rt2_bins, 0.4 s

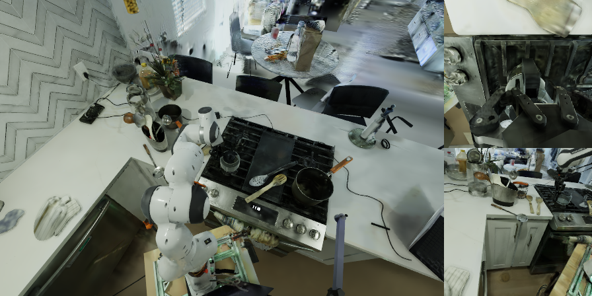R 492 -287 121, -12 -14 -98, 76 -65 0, 48. Camera -124 -105 1097, 54 -18 -82, -31 -95 0

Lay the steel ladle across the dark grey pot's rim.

0 130 131 151 128 128 128 111
